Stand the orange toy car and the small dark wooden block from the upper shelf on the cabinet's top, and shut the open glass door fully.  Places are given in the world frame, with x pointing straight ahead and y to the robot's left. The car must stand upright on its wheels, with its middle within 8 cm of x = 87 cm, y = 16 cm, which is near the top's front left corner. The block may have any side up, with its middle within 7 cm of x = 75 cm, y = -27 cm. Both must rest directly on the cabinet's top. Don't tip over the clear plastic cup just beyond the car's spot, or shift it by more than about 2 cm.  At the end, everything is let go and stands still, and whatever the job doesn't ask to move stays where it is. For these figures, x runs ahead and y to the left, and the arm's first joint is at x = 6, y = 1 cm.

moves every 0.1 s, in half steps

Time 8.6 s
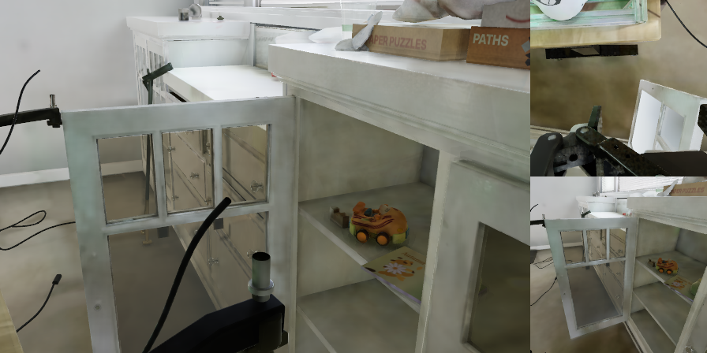C519 R420499443478597487447499585088e368433354

R522510511503500496500
R543518519505502493500
R569530528507502487500
R587536532507502484500
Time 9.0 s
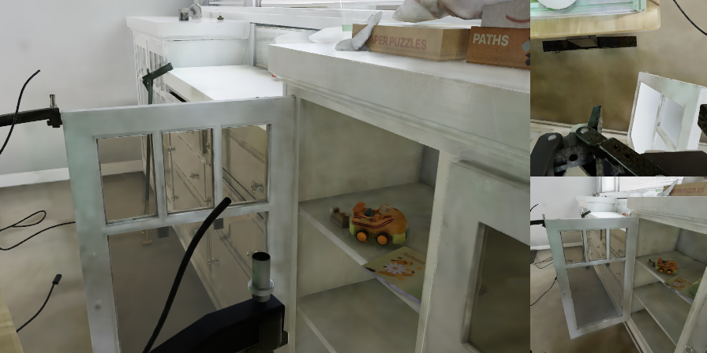C519 R425501447481598490448499585088e369432355

R594540532507502484500
R595540534507500484500
R595540534507500484500
R596538536506500483500
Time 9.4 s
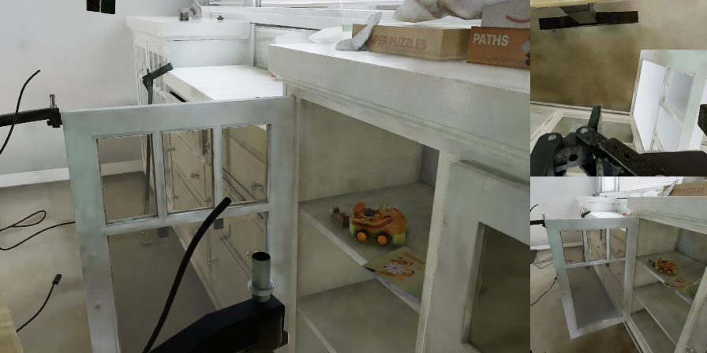C519 R438507452488599495449499586088e373430360

R574528525504498486500
R574528525504498486500
R577528528506498485500
R588530533506500483500
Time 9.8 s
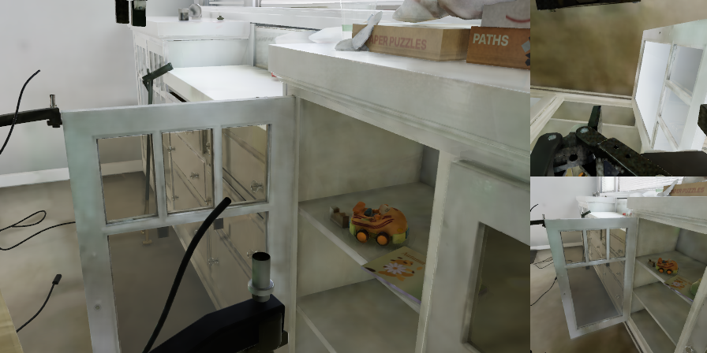C519 R446511456494600497450499587088e377429363

R571524524506498485500
R572528526506498485500
R578530529506498485500
R588532533506500483500
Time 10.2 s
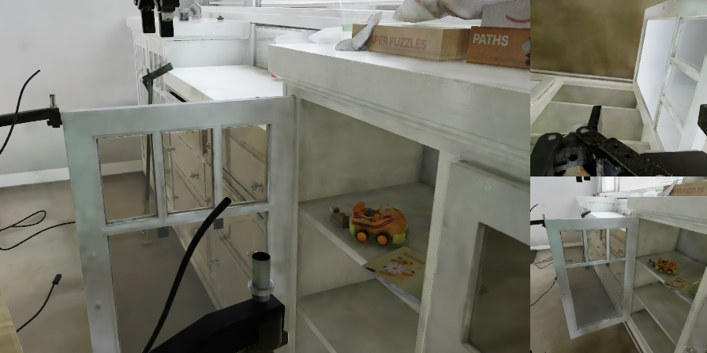C519 R456515460500600501451499587088e381428367

R569526525504498486500
R572532526504498486500
R576534529506498485500
R585538533506498483500
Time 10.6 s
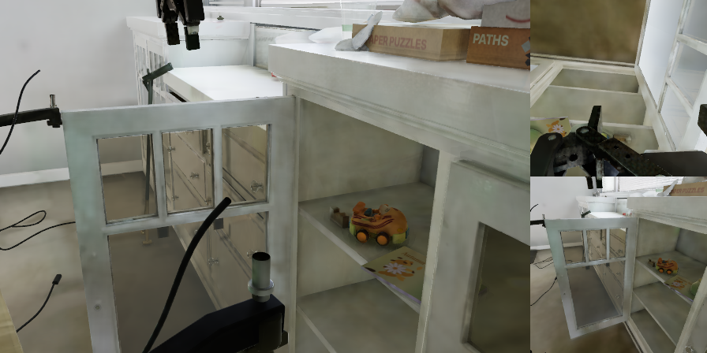C519 R468521464507600505451499587088e387428372

R567532525506498485500
R568538524506498485500
R571544524507498484500
R578550525508498482500
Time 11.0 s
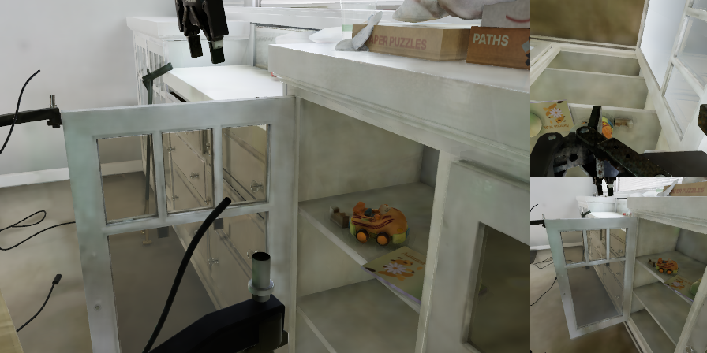C519 R478527468514599509451499587088e393428376

R561542519504500486500
R560548517504500486500
R564552519506500485500
R572558522509500483500
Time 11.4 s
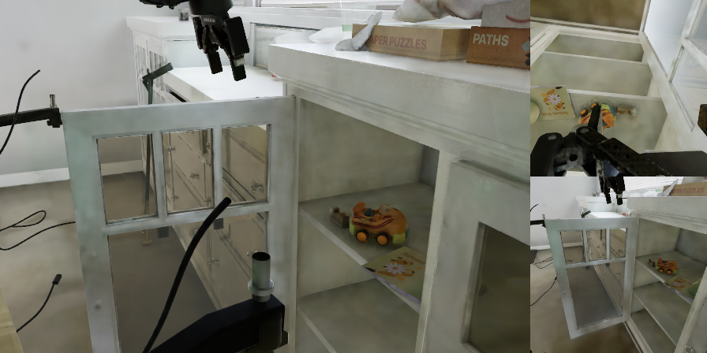C519 R486534470520597512450500587088e399428380

R554548515507500487500
R553554514507500487500
R556558514507498484500
R563566515509498483500
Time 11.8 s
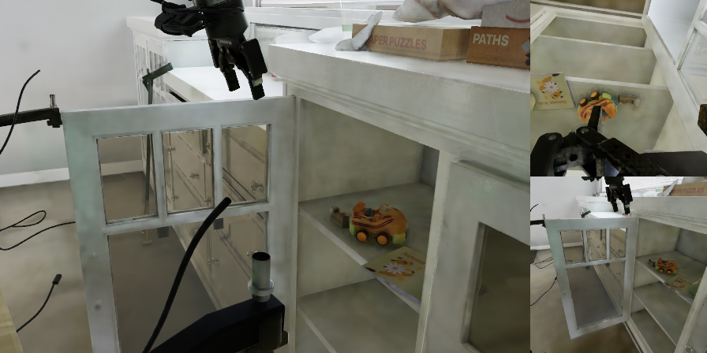C519 R493541472525596515449500586088e405430383

R549554509507498487500
R548554508508500489500
R546546509508500489500
R546540509507500487500
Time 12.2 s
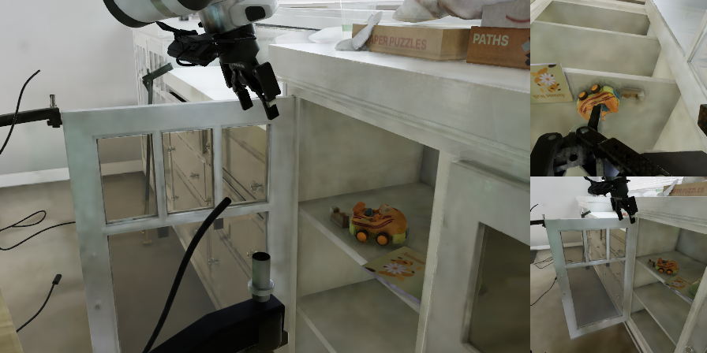C519 R500551474531593519448500586088e414432387

R542536509506498490500
R537532509506498490500
R530518508505500493500
R528512509503500494500
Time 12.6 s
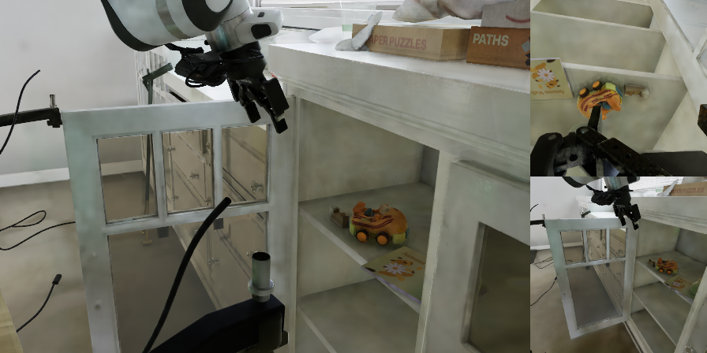C519 R504557473534592521447500585088e419435389

R525508511503500494500
R526506513503500494500
R526508513503500494500
R524510514504500495500
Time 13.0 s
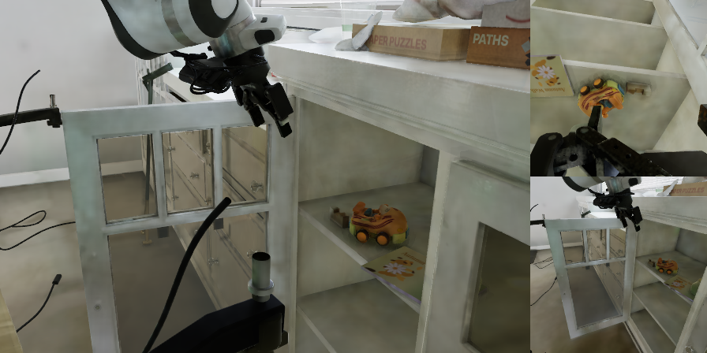C519 R506558474535591522447500585088e421436390

R524512514504500495500
R520508512
R518504511
R513498511
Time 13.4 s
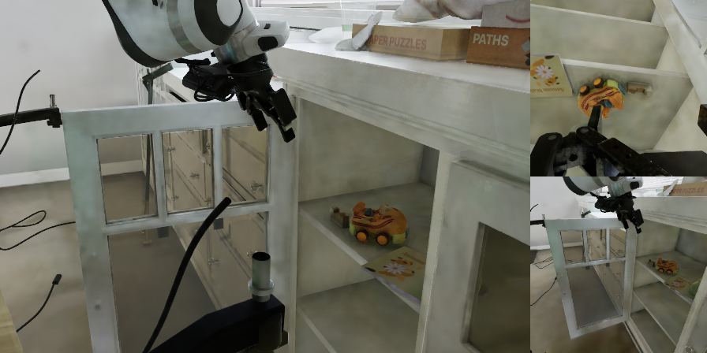C519 R507560474536591523447500585088e423437391

R511494512
R511492512
R510492510
R509496509
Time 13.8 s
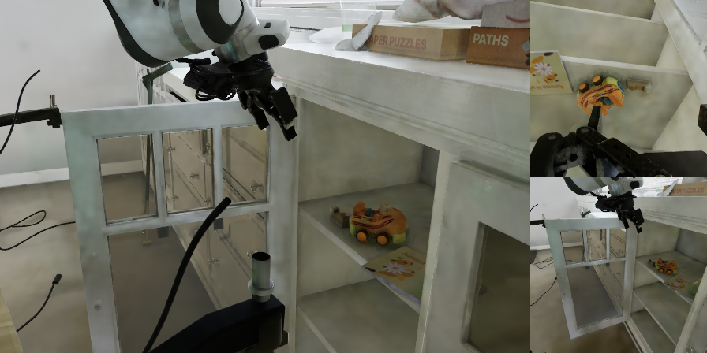C519 R508560475536590523447500585088e423437391

R507498505
R504500503
hold
hold
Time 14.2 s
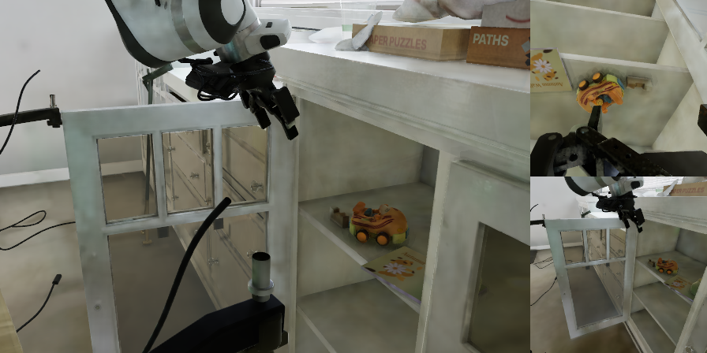C519 R509560475537590523447500585088e424437392

hold
hold
R513518490501494497460
R527536483503490494460
R542560472505486493460
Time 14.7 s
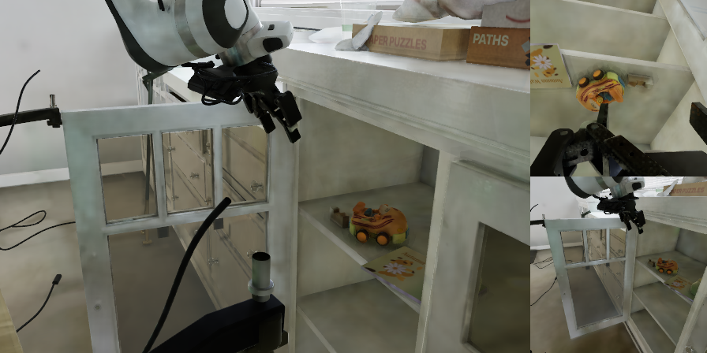C519 R511561474538589525445500583072e426438392

R549576465507484492460
R550582467507482492470
R552580471507480492479
R555578476506480490488
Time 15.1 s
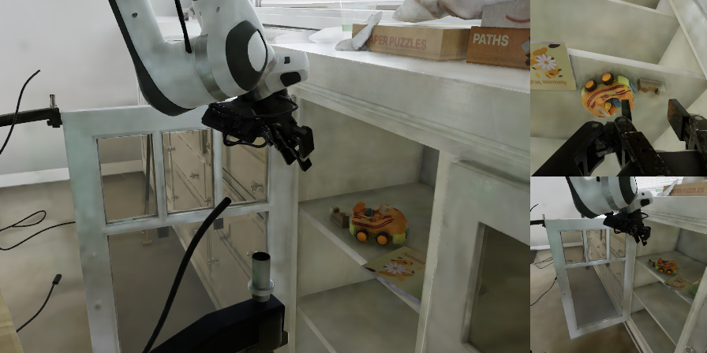C519 R518573468540586532439499579039e434444395

R559576478508478489500
R545554486504482491500
R548556491504482491500
R555558496505480488500
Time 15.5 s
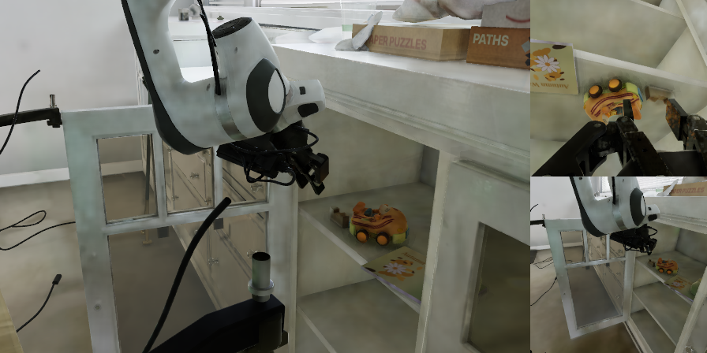C519 R524582465540584537432500574037e443453398

R565566493508478486500
R555554492506482490500
R560560501508482489500
R564560512509480488500
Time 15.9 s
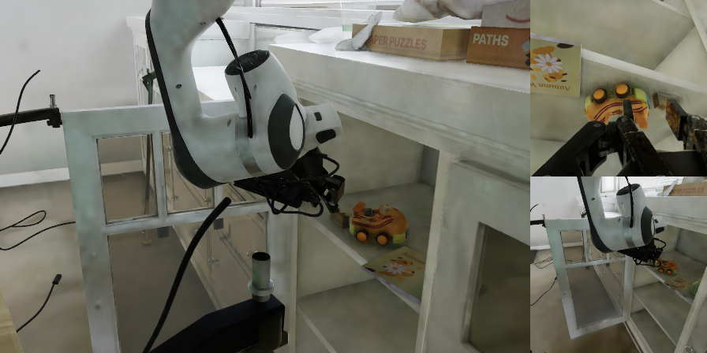C519 R530591464540581542426501568037e451462400

R571562524510476485500
R558550522508482489500
R555546529510484490500e561582466
R552538535510484490500e554576461
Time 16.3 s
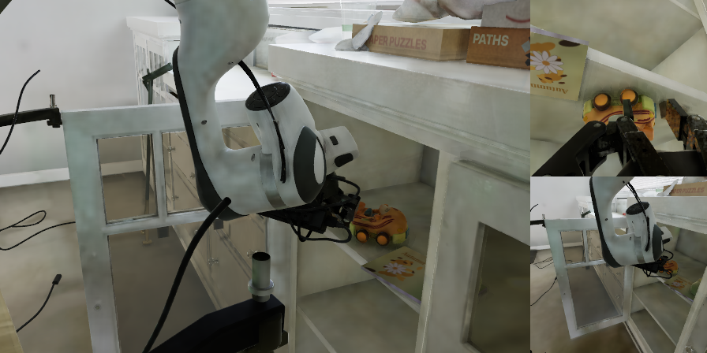C519 R537600466539578548421503561037e459473399

R551530538510486490500
R550524532509488491500
R547520526507490492500
R537510521506494494500
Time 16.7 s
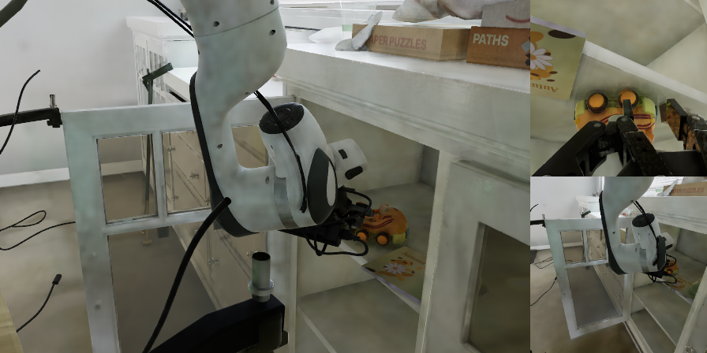C519 R541605470538576553417503556037e464482396

R534506515504496495500
R531502515503496494500
R530502513503496494500
R530502513502496495500e519526464
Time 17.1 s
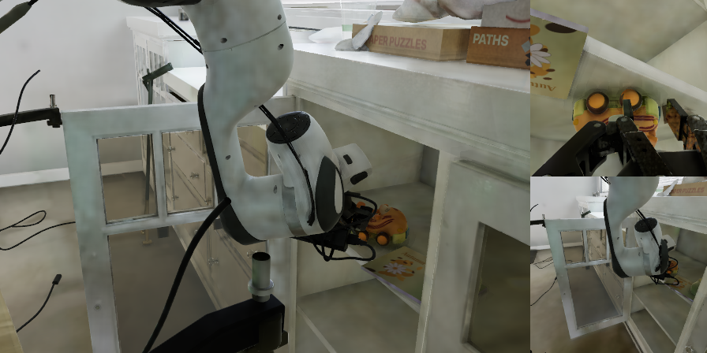C519 R543607473539574555416504554037e466486395

R528502514503496496500e520528459
R529502511503496496500
R528498505
R524496502
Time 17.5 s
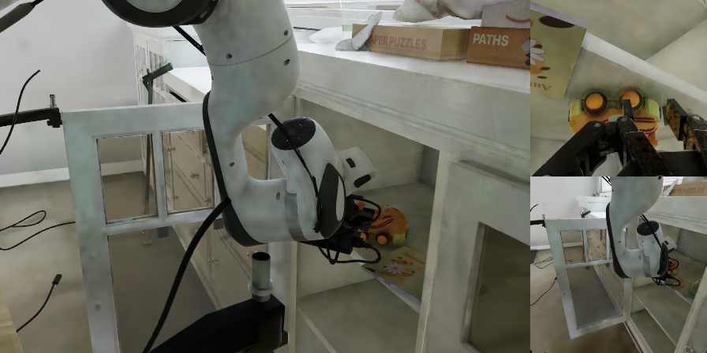C519 R544609474538573556415504552037e468490392

R521492500
R519490501
R518488499
R517488497
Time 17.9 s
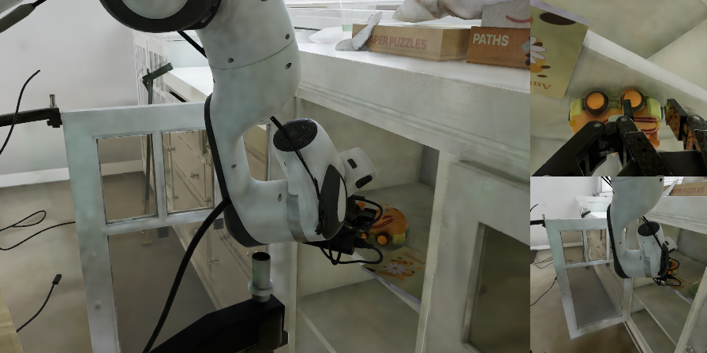C519 R545609475538573557415504552037e468491391

R514490497
R509494495
hold
hold
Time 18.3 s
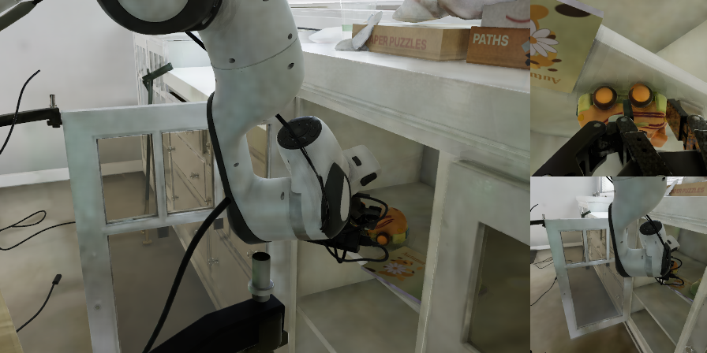C519 R547607474539573556415505552037e469491389

R497502502
R495502503
R497502502
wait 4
R505510509
R511522519
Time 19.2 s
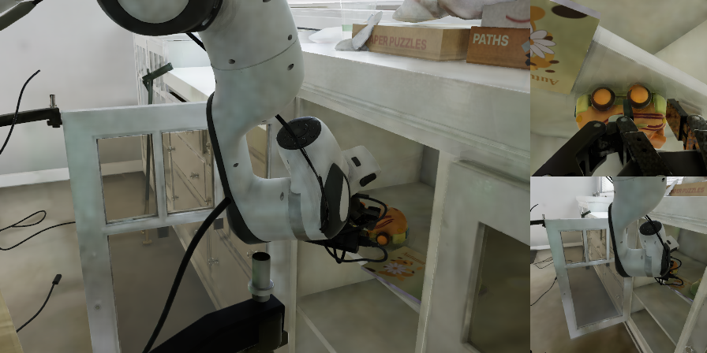C519 R547608474539573556415505552037e469491389

R513520518
R517524522
R521524520
R522524520
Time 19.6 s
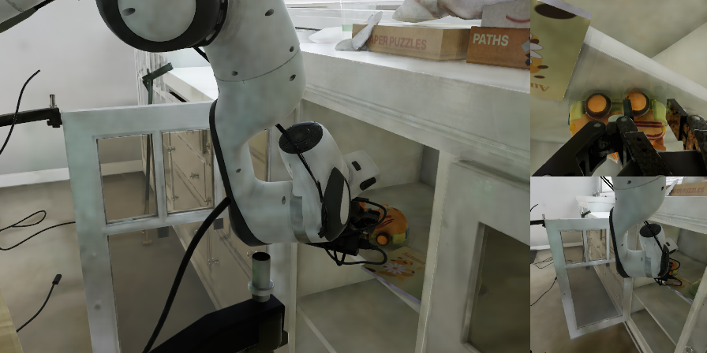C519 R547611477538574556415505552037e469495390

R521520518
R522518515
R520516512
R522514511
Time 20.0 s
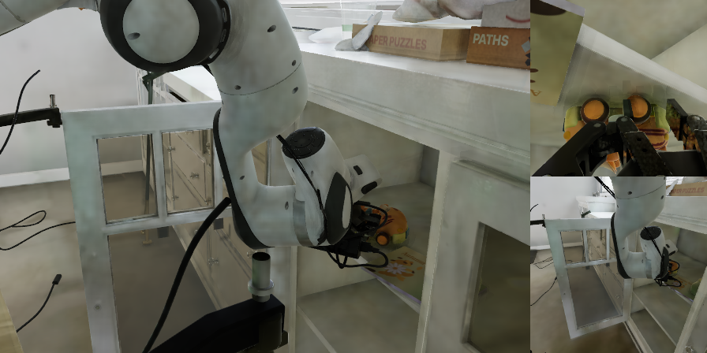C519 R549614480538574556415505552037e470499390

R521514509
R518510508
R515506503
R513504502
